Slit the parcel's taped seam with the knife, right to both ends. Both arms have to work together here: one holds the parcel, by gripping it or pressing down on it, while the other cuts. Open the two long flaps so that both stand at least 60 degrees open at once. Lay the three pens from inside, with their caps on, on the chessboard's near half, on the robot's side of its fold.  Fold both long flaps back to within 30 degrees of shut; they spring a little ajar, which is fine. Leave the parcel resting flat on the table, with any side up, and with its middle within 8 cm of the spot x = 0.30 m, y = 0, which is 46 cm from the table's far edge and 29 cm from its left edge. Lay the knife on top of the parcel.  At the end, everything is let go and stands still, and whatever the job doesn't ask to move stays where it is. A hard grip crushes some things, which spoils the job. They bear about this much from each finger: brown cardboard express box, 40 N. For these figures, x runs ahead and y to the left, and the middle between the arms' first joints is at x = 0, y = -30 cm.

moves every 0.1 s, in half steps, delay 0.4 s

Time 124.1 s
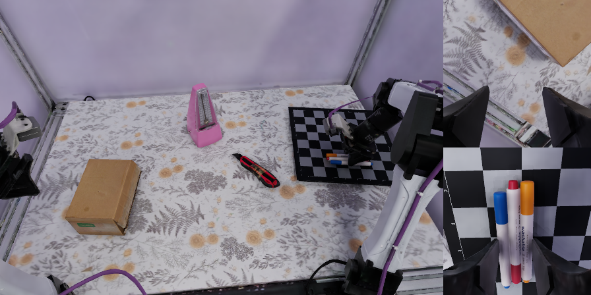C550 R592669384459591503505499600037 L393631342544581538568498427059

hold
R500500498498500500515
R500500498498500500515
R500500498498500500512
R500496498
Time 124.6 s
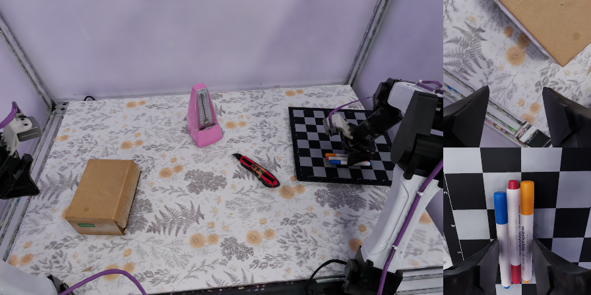C550 R591669385458591503505499600037 L393631342544581538568498427059

R502496500
R502496500
R502496500
R502474500
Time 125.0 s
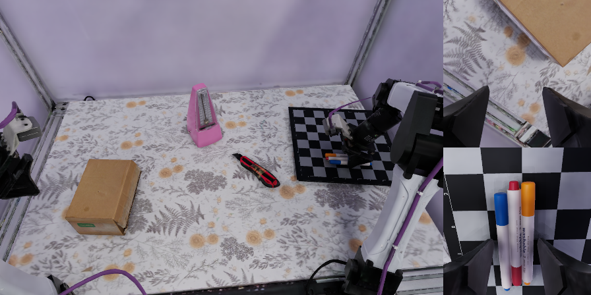C550 R591669384457590503505499600051 L393631342544581538568498427059

R502454502502500498500
R500424502504502498500
R498404500
R456406494509514507500
R417410490513526515500
R367438484516540526500
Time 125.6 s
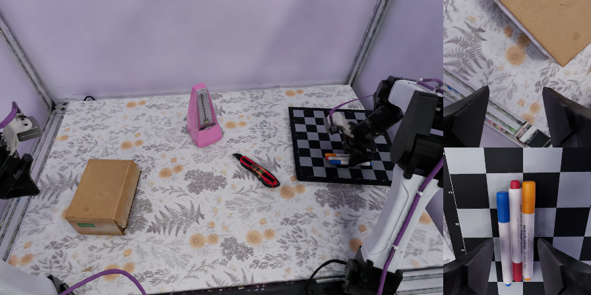C550 R591666384457590502505500600051 L393631342544581538568498427059

R334464493521548532500
R321488505525554538505
R325494522526560541505
R330492538532566541505
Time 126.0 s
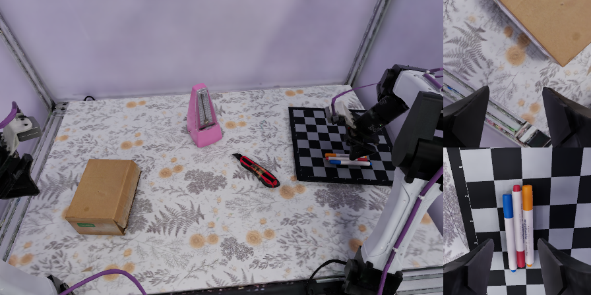C550 R584656382454588506512500599051 L393631342544581538568498427059

R329484546534568543500
R327478550538568546500
R328470556540570546500
R358464563538566542500
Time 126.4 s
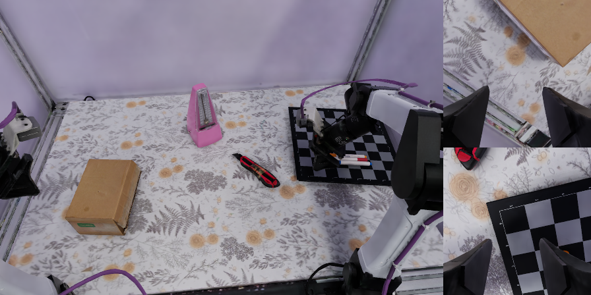C550 R556659375444581519533501594056 L393631342544581538568498427059

R385456568537562538500
R437444572535550531500
R472444566530538523500
R495454554525528516500
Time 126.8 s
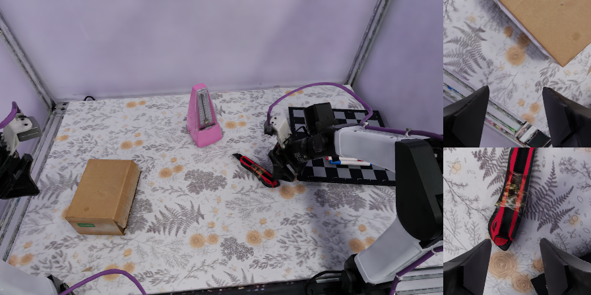C550 R530665372440572536553502585056 L393631342544581538568498427059

R496462540521518510500
R499466532519514508500
R499470528517512508500
R500470526517508508500
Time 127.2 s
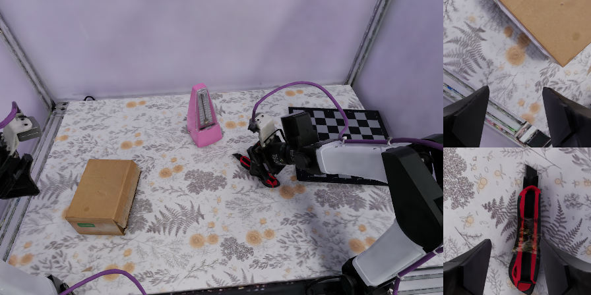C550 R522662377441564550566502575056 L393631342544581538568498427059

R496470524516506505500
R496470520516502505500
R495476516512500503500
R495486508508498503500
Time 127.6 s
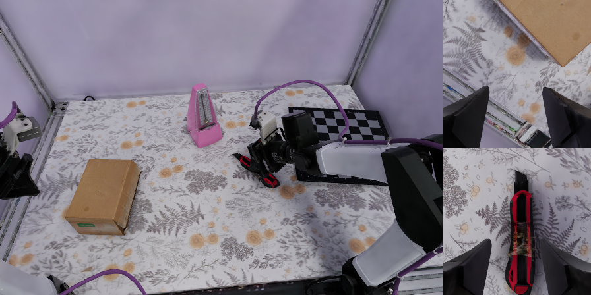C550 R523661379443562554570501572056 L393631342544581538568498427059

R498496502
hold
R500506496
R500506496
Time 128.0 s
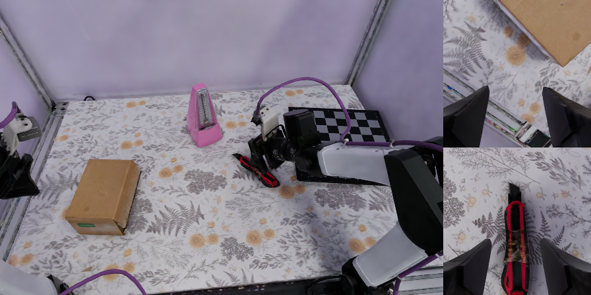C550 R523658381443557559571498570056 L393631342544581538568498427059

R500506496
R500504496
R498504496
R498504496
R498504496
R500504496
R500504496
R500504496
R500504498
R500504498
hold
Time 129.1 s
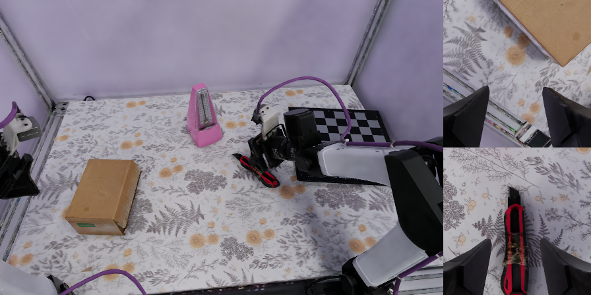C550 R522657382442556559571498571056 L393631342544581538568498427059

R502518498
R502534500498498498500
R502556500498496500500
R497570506500494500500
R495566508504494502500
R497552514508496503500
R496526520512498505500
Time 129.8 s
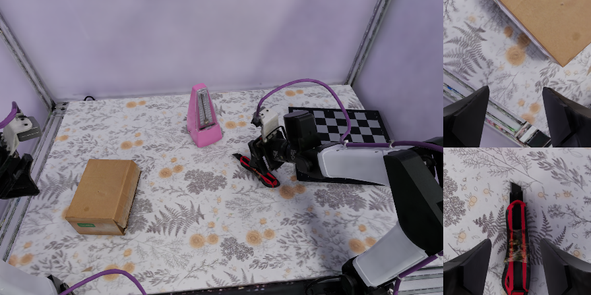C550 R522661380442558557570499572056 L393631342544581538568498427059

R496512524512500505500
R496502522510500505500
R498502518508502503500
R499500514
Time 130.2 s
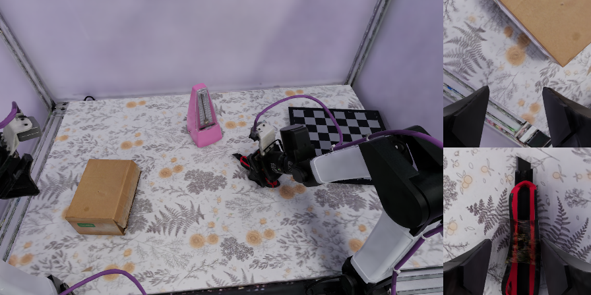C550 R522672378441560554568501574056 L393631342544581538568498427059

R501502512
R501504510
R501504510
R501504508
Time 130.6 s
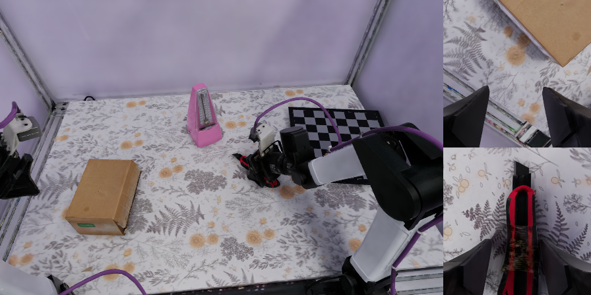C550 R522672380440558555567499574056 L393631342544581538568498427059

R501502506
R504500504
R504500502
R504500500
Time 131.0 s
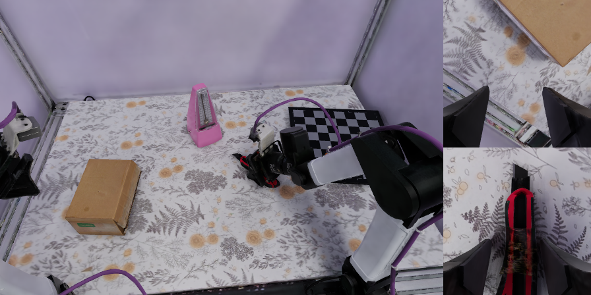C550 R521672380440557556567499574056 L393631342544581538568498427059

hold
hold
hold
R502500500498500500460
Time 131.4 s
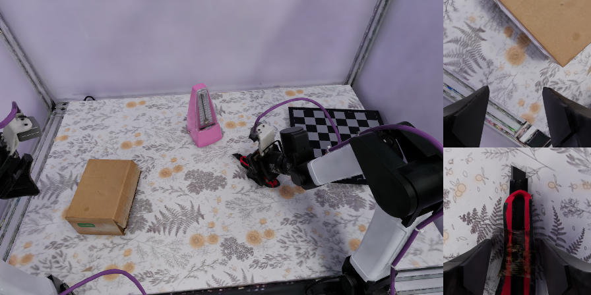C550 R522672381440556556567498574056 L393631342544581538568498427059

R502500500498500500460
R502500500498500500460
R500502498498500500466
R498500498498500500466
R498500498498500500466
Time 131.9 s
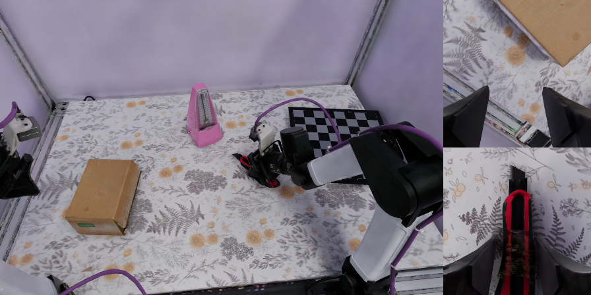C550 R522672381440556557568498574041 L393631342544581538568498427059

R498476498
R498452498
R498416496
R494384501
R466362495508500503490
R444360479508502503490
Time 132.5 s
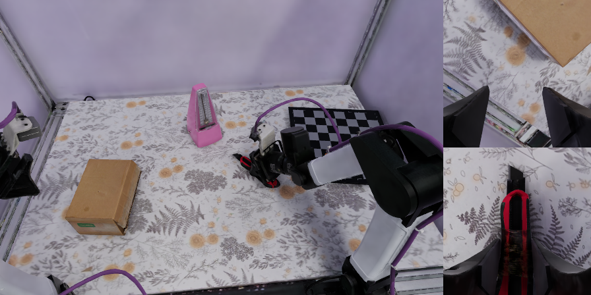C550 R522672380441558556568499573035 L393631342544581538568498427059

R407398445502504502490
R377430420498508502490
R365452413496514504490
R367456419498520504490
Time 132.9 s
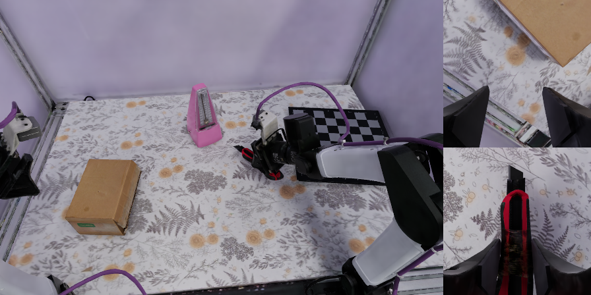C550 R522659380441557557568498573035 L393631342544581538568498427059

R370444432501524506490
R367440439505528509490
R365450439503528508490
R367460435501528506490
